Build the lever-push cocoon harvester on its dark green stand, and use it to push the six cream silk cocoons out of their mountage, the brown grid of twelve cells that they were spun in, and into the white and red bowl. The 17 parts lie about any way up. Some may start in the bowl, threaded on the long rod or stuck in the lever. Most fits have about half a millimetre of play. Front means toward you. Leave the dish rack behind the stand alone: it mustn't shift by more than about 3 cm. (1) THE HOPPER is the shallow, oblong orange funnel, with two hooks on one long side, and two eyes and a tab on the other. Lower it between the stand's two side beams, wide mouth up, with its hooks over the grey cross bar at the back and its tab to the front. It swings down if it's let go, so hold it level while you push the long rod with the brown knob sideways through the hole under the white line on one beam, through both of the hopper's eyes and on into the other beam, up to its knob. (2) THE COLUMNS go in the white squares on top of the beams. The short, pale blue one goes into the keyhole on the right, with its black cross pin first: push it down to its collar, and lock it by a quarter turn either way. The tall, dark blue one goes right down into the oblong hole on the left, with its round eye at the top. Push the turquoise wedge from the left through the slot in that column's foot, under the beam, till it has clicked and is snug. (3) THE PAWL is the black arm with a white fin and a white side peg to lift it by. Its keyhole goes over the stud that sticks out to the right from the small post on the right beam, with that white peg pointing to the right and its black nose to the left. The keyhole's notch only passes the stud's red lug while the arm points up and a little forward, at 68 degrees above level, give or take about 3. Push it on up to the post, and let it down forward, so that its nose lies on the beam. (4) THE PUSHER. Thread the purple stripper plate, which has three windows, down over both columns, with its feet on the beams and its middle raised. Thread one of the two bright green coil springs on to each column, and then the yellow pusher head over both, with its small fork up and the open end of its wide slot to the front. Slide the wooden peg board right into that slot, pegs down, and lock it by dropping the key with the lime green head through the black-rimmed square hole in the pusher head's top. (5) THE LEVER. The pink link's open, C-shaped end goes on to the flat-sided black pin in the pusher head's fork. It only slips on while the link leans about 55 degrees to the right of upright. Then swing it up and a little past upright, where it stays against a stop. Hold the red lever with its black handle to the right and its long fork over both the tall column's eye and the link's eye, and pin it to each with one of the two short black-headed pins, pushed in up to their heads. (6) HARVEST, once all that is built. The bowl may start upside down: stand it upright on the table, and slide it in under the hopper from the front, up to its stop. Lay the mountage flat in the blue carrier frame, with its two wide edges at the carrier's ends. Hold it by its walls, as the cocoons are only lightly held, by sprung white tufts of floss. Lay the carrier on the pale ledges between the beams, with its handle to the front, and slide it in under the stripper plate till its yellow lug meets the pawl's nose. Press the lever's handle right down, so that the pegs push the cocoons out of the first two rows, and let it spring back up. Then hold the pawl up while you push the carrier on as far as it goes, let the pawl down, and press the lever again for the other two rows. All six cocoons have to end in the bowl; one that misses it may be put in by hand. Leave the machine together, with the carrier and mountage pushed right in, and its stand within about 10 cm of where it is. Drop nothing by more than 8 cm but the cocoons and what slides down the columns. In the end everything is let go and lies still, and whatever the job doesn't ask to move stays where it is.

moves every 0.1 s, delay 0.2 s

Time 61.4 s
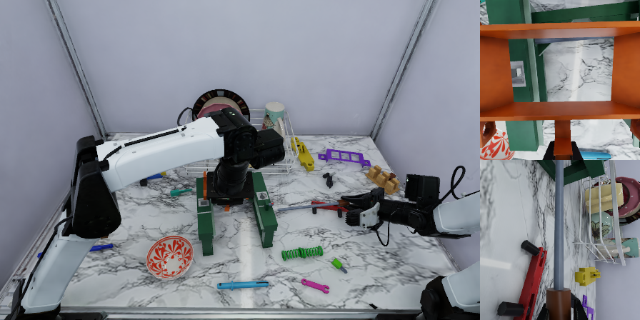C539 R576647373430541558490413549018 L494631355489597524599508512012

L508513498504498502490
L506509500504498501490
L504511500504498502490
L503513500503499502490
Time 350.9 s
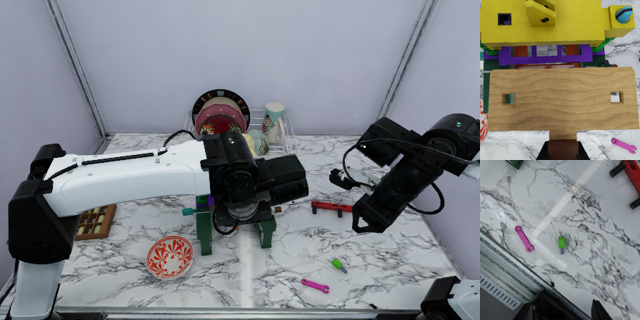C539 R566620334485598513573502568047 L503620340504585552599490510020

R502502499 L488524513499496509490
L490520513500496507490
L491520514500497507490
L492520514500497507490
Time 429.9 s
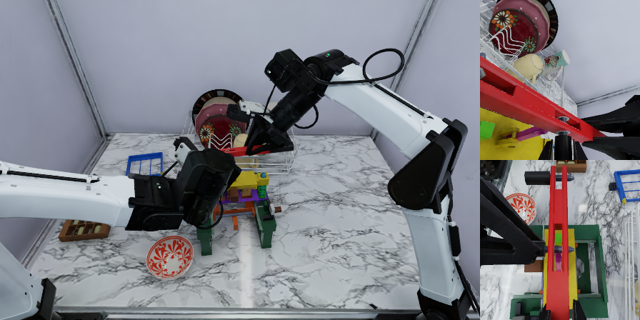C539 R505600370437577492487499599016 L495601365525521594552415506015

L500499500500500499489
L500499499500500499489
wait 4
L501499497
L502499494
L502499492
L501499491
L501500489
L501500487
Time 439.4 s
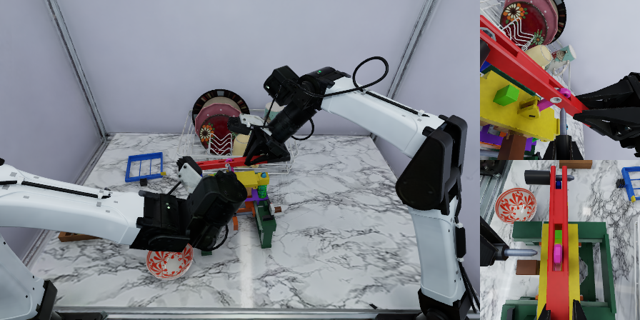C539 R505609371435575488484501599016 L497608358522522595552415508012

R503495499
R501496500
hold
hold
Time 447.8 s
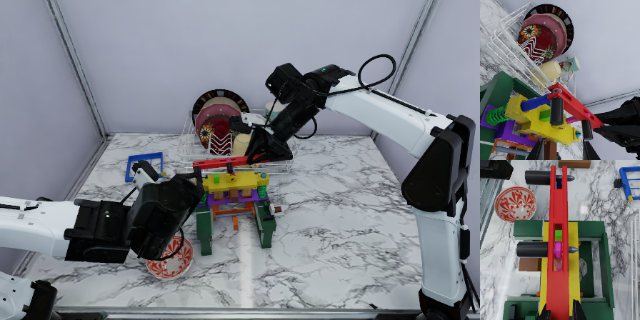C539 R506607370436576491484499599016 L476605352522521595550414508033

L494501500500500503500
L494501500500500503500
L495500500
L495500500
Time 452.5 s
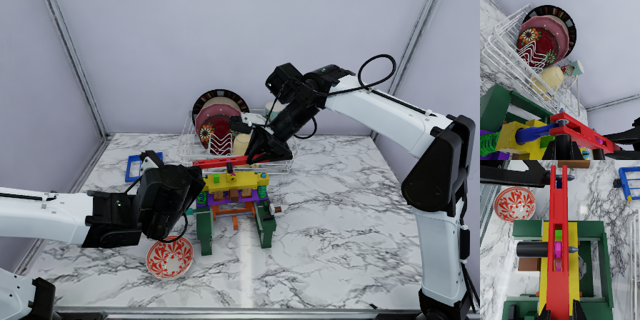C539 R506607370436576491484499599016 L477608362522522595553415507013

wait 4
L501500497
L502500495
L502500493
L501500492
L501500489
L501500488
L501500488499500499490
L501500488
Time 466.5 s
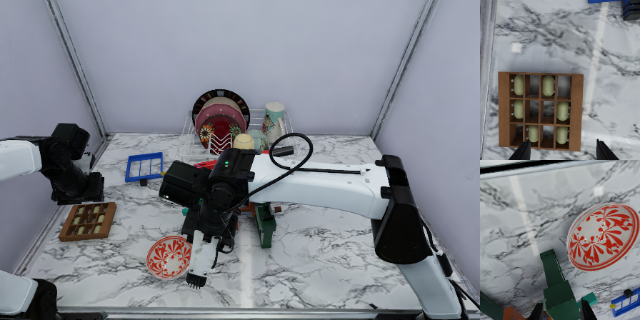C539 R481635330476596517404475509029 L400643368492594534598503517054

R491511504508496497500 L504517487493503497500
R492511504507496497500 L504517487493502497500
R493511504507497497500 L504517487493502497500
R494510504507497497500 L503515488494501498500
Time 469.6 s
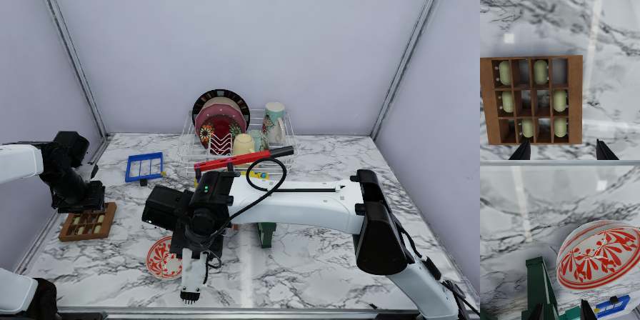C539 R475642330479594526402479497029 L401648364497596527599500513054

R490526515
R490527515
R490526514
R492521511
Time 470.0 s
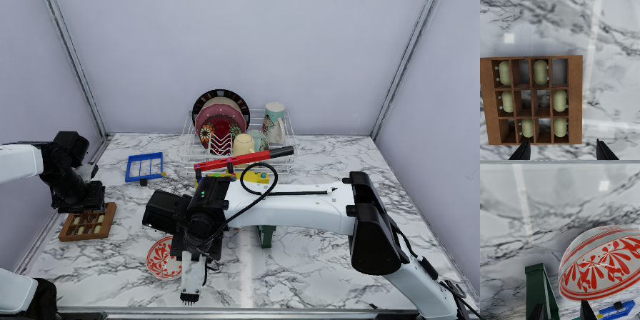C539 R475647331480595526402480497029 L401648364497596527599500513054

R492519510
R493517509
R492517509
R494518510
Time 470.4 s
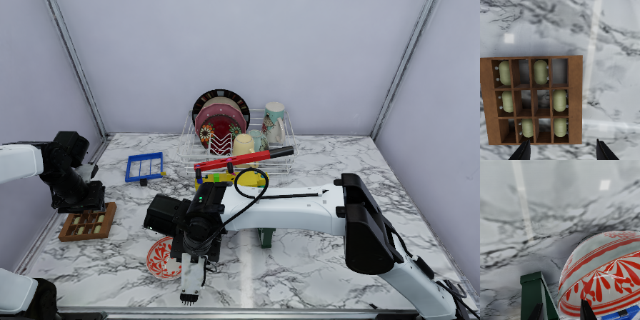C539 R473652333480594526402480497029 L401648364497596527599500513054

R494518510
R495518509
R495517509
R495515508
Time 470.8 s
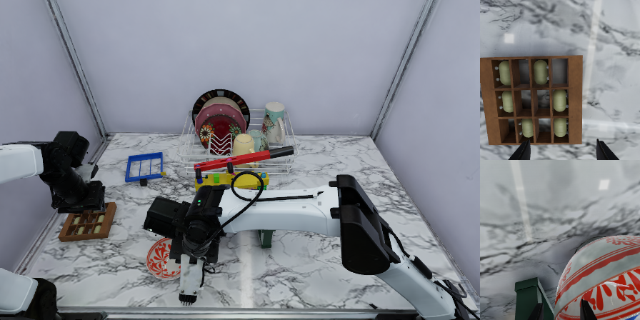C539 R473654334480594526402480497029 L401648364497596527599500513054

R496512508
R496510507
R496508507
R497508507
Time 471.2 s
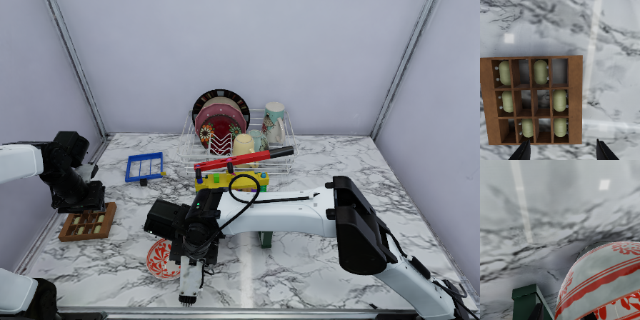C539 R472656334480594526402480497029 L401648364497596527599500513054

R497508507
R497507506
R498504504
R498501501
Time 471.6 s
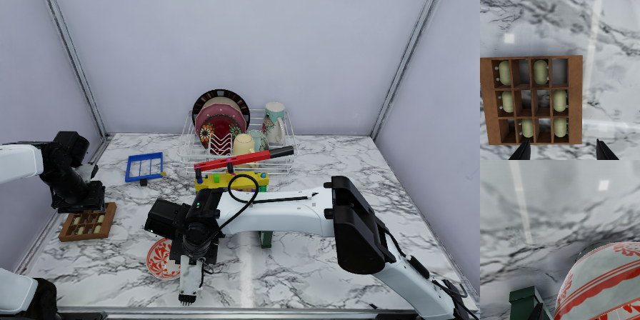C539 R472658335479594526402479497029 L401648364497596527599500513054

R498498499
R498497499
R499497499
R499497499
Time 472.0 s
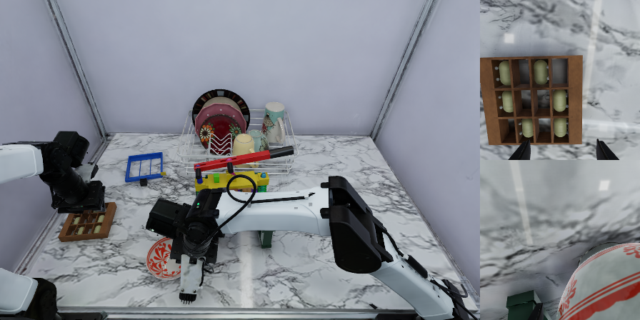C539 R472659336479594525402479497029 L401648364497596527599500513054

R499497499
R499497499
R500497500
R500497500
R500497500
R500497500
R500497500
R500497500
R500498500
R500498500
R500498500
R500498500
R500498500500501500471
R500498500500501500471
R500498500500501500485
R504502500500500498494
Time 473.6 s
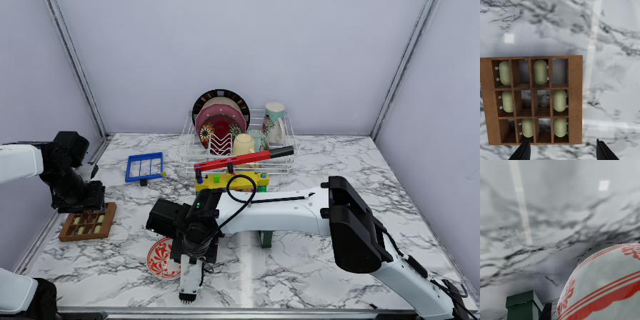C539 R471658336478594525403478497007 L401648364497596527599500513054

R501501501500500500494
R498501501501500501494
R498501501
R498501501
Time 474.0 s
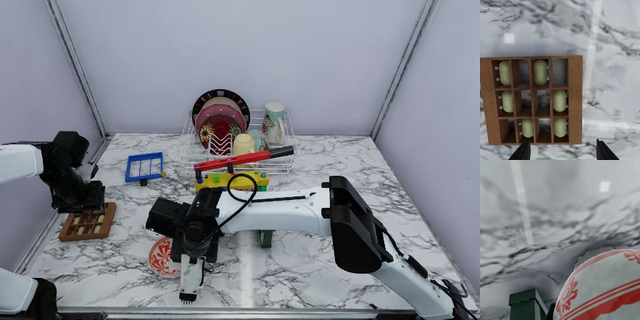C539 R472658336480595525402480498007 L401648364497596527599500513054

R498501502
R498500502
hold
hold
hold
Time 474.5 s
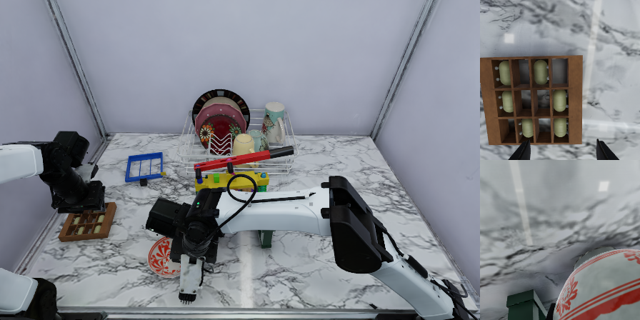C539 R472659336479595525402479498007 L401648364497596527599500513054

hold
hold
hold
hold
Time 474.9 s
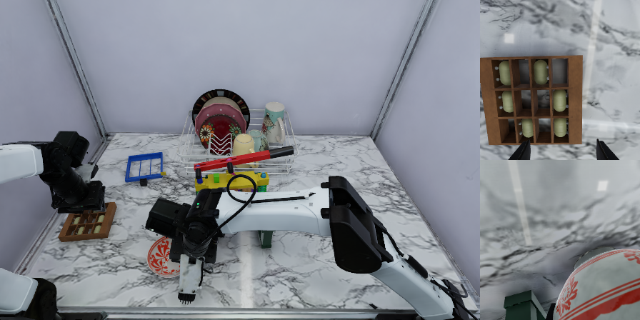C539 R471659336478594525402478498007 L401648364497596527599500513054

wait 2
R501492500
R501485500
R502474500
R502464500
R501454500
R502450499500501503494
R508449496
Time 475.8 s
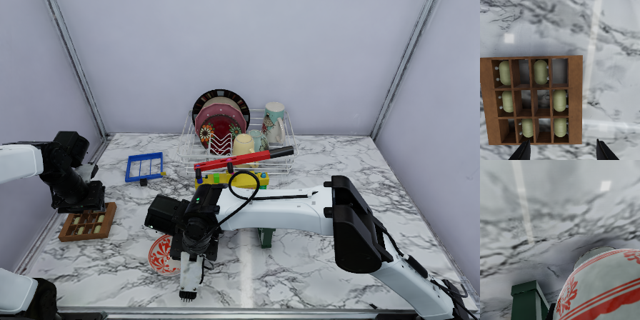C539 R472655336480595525402480498007 L401648364497596527599500513054

R512448492500502502494
R516440491500503504494
R518431493500505507494
R525424490500508508494
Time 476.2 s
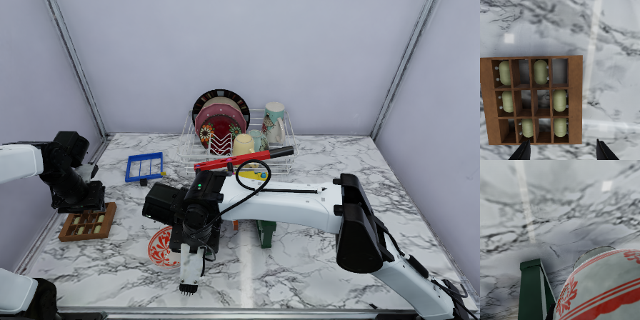C539 R474647335482595525402482498007 L401648364497596527599500513054

R531423487500510508494
R543430484498515506494
R552439480497518504494
R556458478496522501494
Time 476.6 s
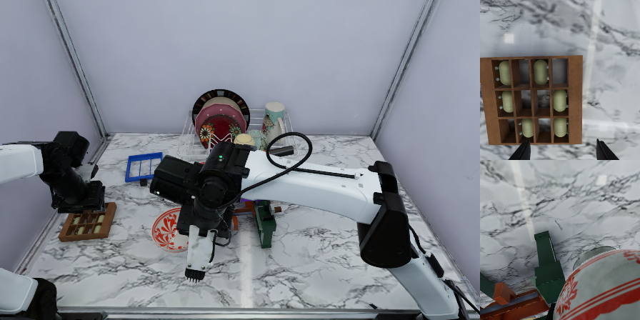C539 R481628334478594527403476504007 L401648364497596527599500513054

R553472478495524500494
R540485482496521499494
R535497485496523499494
R534505486497525498494
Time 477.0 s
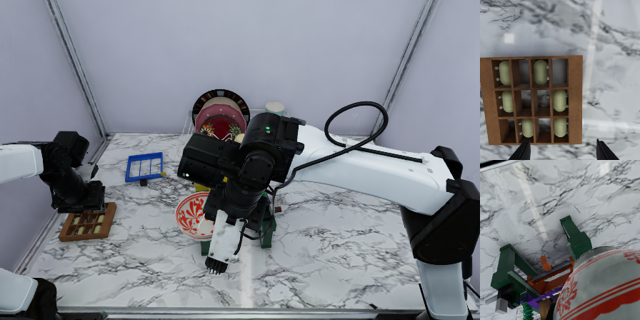C539 R497614329482594528406475522007 L401648364497596527599500513054

R535514485498528498494
R532517486499529499494
R524524488501530500494
R516530491502530501494
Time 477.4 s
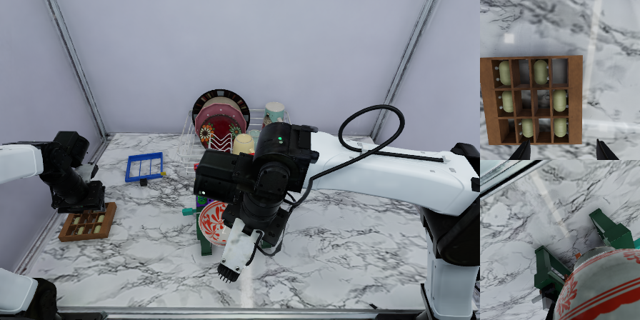C539 R508619325494596527412482543007 L401648364497596527599500513054

R506523495503524502494
R498526497504520503494
R492530498504518503494
R492534498504516501494
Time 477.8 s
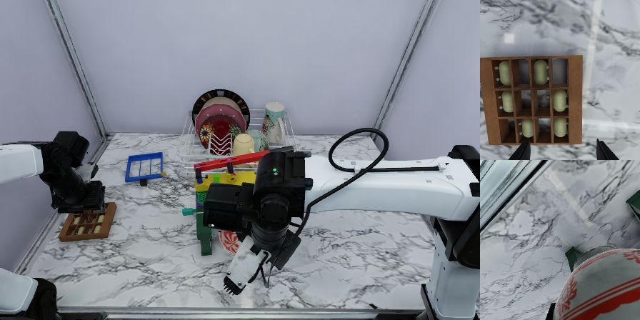C539 R515628322505596528424485564007 L401648364497596527599500513054

R490538498503513500494
R487540500503511499494
R487537503503509500494
R488534505503507500494
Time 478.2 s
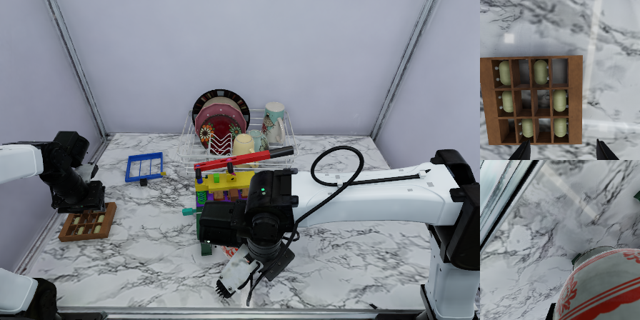C539 R513638322508595529435483574007 L401648364497596527599500513054

R492523504502504500494
R494520505502503500494
R495518505502502499494
R497518505502502498494
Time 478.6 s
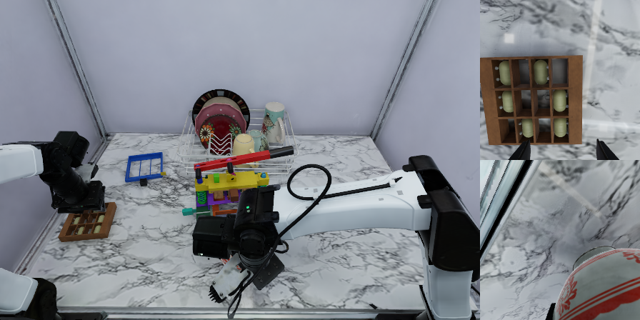C539 R511645322508595530438482576007 L401648364497596527599500513054

R498519505502502497494
R500518506502502498494
R501517506502502498494
R501514505502502498494
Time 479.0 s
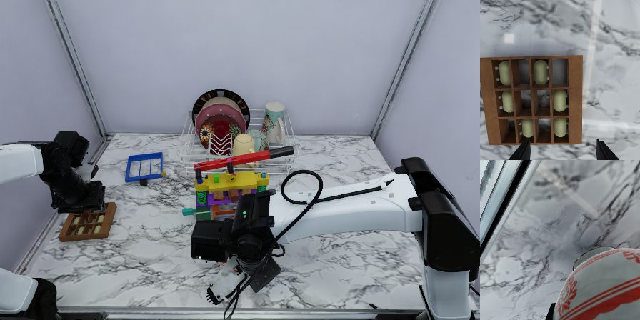C539 R509648323507595530438481576007 L401648364497596527599500513054

R500513507502502498494
R500514508501502498494
R501515508501502497494
R502514507501502497494
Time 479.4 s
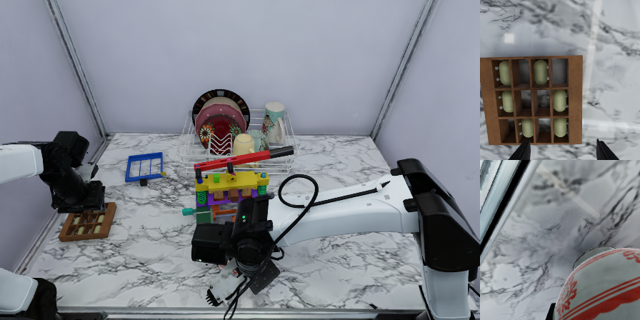C539 R509650323507595530438480576007 L401648364497596527599500513054

R502511505501501497494
R502509503501501497494
R502508503501501497494
R503507503501501497494
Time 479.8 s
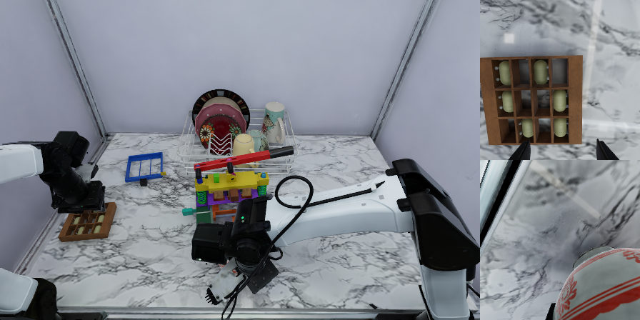C539 R509652324507595530439480577007 L401648364497596527599500513054

R503507503501501497494
R502507503501501497494
R502504503
R501501502
R500498501
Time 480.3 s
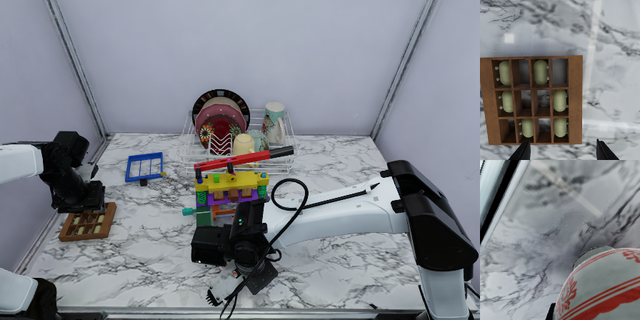C539 R509654324509595530439481577007 L401648364497596527599500513054

R500497500
R499497500
R499497500
R499497500
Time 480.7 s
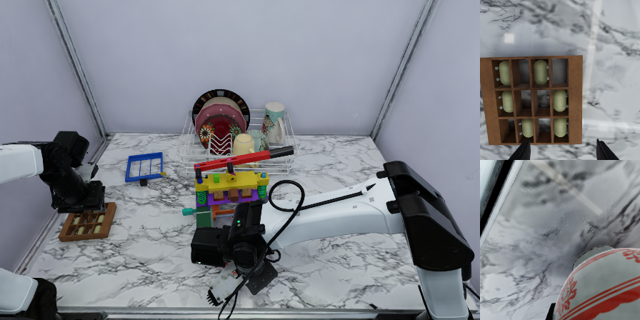C539 R510655325510595531439481577007 L401648364497596527599500513054

R498497500
R499497500
R499497500
R499497500
R499497500
R499498500
R499498500
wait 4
R500500501
R499500502
R499501503
R499502504
R499503503
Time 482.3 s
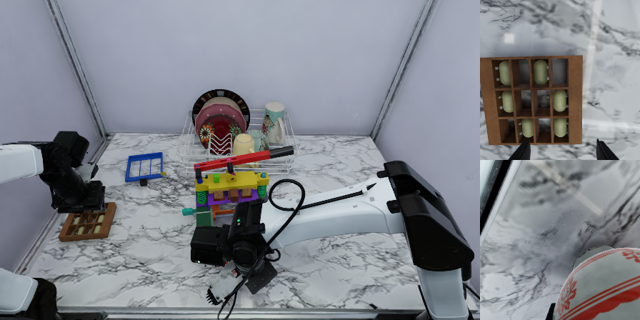C539 R510654325510595531440481577007 L401648364497596527599500513054

R499505502
R499506501
R499508500
R499509500
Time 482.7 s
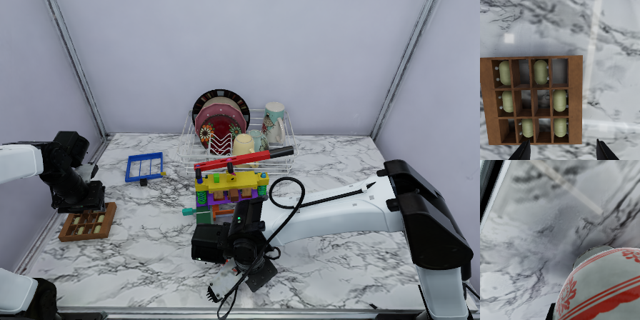C539 R510654326510595531440481578007 L401648364497596527599500513054

R499511500
R500512500
R501513500
R502515499
R503516499
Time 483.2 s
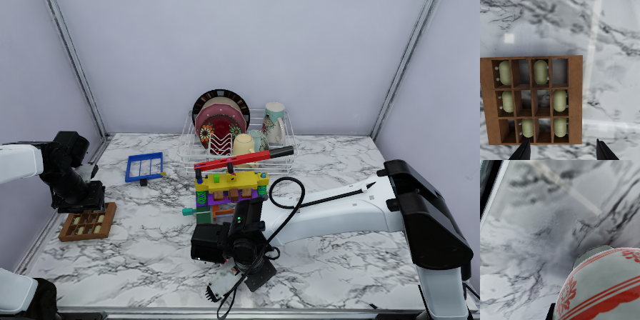C539 R509654326509595531441480578007 L401648364497596527599500513054

R504518499500498498494
R505519499500498497494
R505517499500498497494
R504515499500498497494
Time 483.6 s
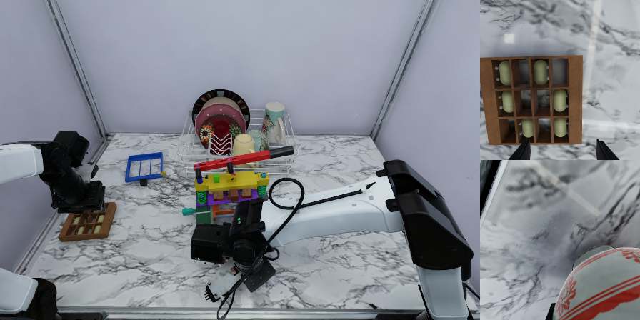C539 R508655326508595531441479578007 L401648364497596527599500513054

R504514499500498497494
R504514499500498497494
R505514499500498497494
R504513499499498497494
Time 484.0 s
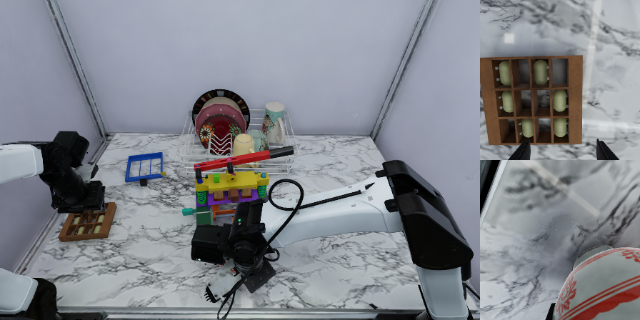C539 R508656326507595531441479578007 L401648364497596527599500513054

R503510499
R500505499
R500504499
R501503498
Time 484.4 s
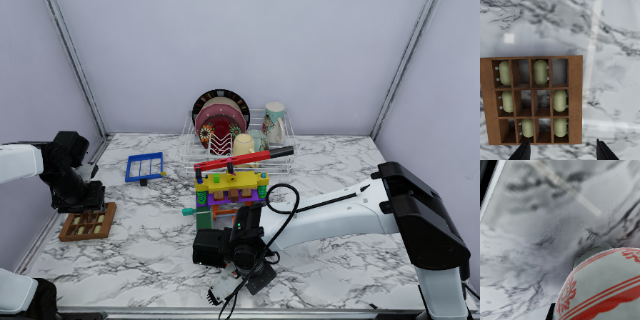C539 R509658326509594532439480577007 L401648364497596527599500513054

R501503498
R500500500500500500494
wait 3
R500499503
R500498505499500499494
R501497508
R500497510
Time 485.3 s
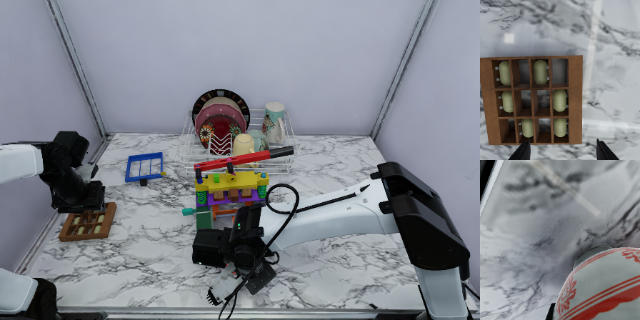C539 R509658327509594532439479576007 L401648364497596527599500513054

R499497512
R498497511
R498497510
R498497509
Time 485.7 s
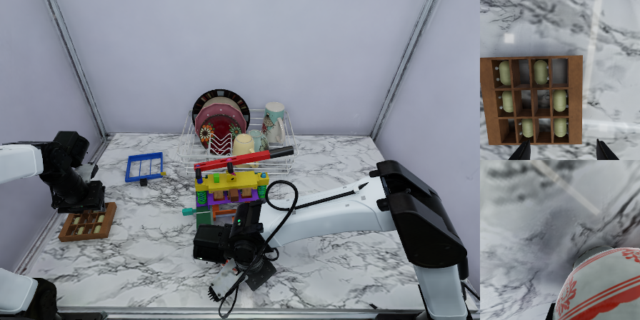C539 R509658329509594533438480576007 L401648364497596527599500513054

R498497509
R497497510
R500500500500500500494
R500500500
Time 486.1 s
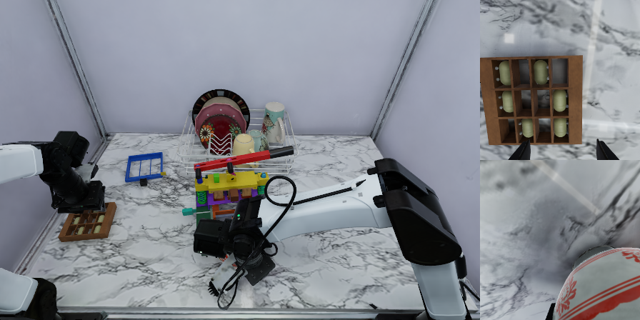C539 R509658332510594533438480576007 L401648364497596527599500513054

R500500498
hold
R500497500499501500494
R499495501497502501494
R499495503498502501494
R498494504
R498495507
R497495509
R497495509
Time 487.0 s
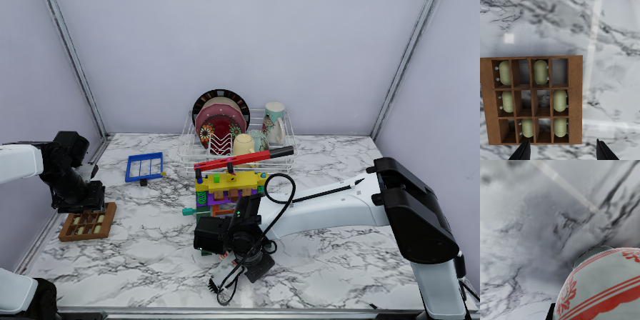C539 R509658333510594533438480576007 L401648364497596527599500513054

R497495509
R497495509
R497495509
R496495510
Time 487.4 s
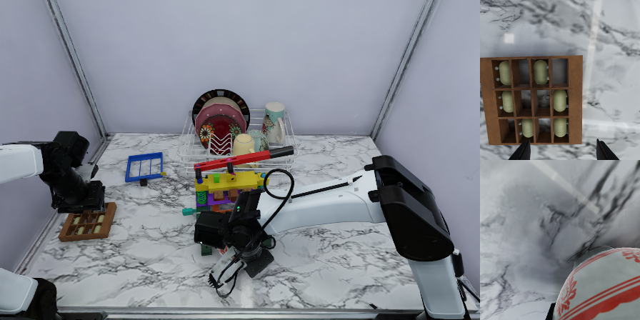C539 R509658336510594533439480576007 L401648364497596527599500513054

R496495509
R496495509
R497495509
R497495509
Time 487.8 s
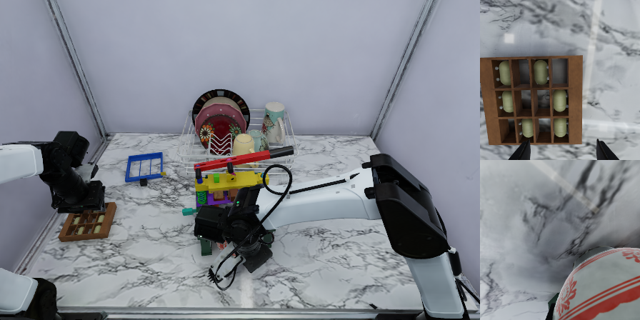C539 R509658339510594533439480576007 L401648364497596527599500513054

R497495508
R497495509
R497496509
R497496509
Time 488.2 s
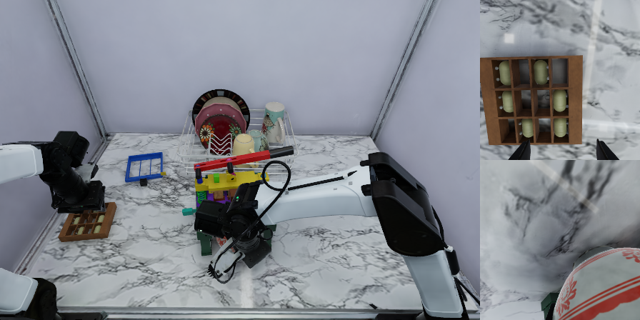C539 R508658341510594533439480576007 L401648364497596527599500513054

R497496509
R497496509
R497496508
R497497507
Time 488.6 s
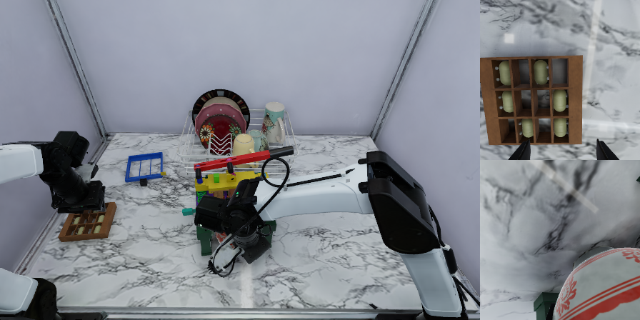C539 R508658344510594533439479576007 L401648364497596527599500513054

R498498507
R498498505
R498498504
R498498502
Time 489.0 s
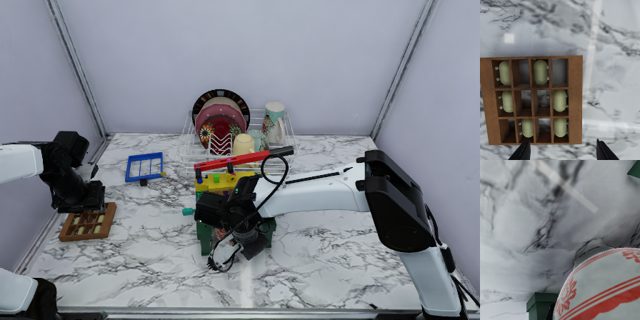C539 R507658346510594533439479576007 L401648364497596527599500513054

R498498501
R498498501
R499498501
R499498501
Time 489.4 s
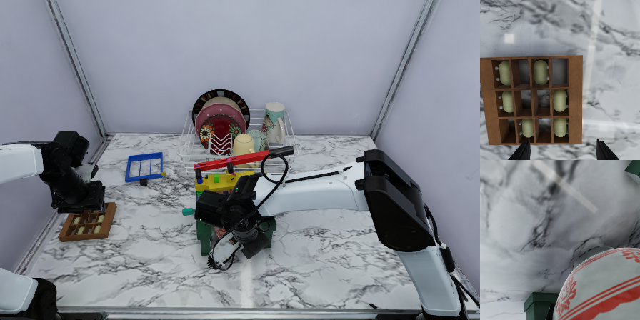C539 R507658347510594533439479576007 L401648364497596527599500513054

hold
R500498498
R499499498
R499499498
